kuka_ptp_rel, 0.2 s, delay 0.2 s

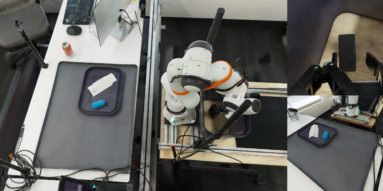R joints 43 13 125 -161 9 134 58, 12 -289 110, 34 27 -90, 32 -94 -16, 52. Camera -618 160 1478, 45 3 -89, 7 -100 0

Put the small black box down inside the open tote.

PTP_REL {A1 -2.91, A2 4.66, A3 3.14, A4 3.91, A5 -1.86, A6 -8.01, A7 2.66}
GRIP(52.3)
